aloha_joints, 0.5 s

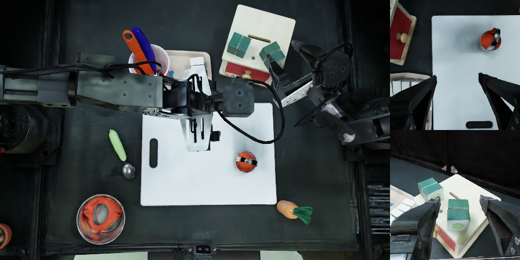R joints 12 -11 60 -94 70 135, 143 -176 180, 86 46 -21, 48 -88 5, 55. L joints 0 9 5 0 43 -2, 4 -30 166, 0 -51 -86, -100 -2 1, 60. Camera -99 17 713, 14 0 -99, -1 -100 0
[0.008, 0.160, 0.095, 0.001, 0.753, -0.027, 0.99, 0.206, -0.191, 1.047, -1.635, 1.225, 2.362, 0.91]

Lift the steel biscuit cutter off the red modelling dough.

[-0.405, 0.163, 0.284, 0.622, 0.686, -1.103, 1.00, 0.447, -0.319, 0.867, -1.139, 0.979, 1.761, 0.70]
